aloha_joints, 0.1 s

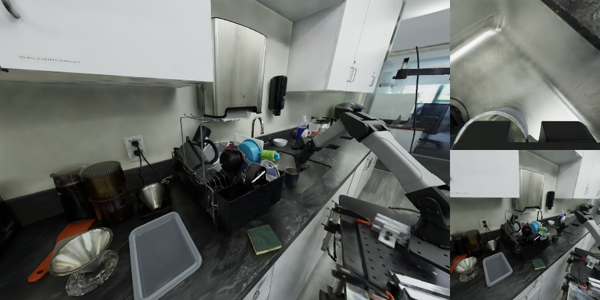R joints -28 145 100 -10 7 10, 483 -272 -62, 43 -38 -82, -64 -77 1, 4. Camera 126 618 410, 74 -57 -35, -61 -79 -1
[-0.486, 2.535, 1.744, -0.177, 0.129, 0.170, 0.06]

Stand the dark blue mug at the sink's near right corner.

[-0.514, 2.430, 1.742, -0.268, 0.110, 0.150, 0.00]
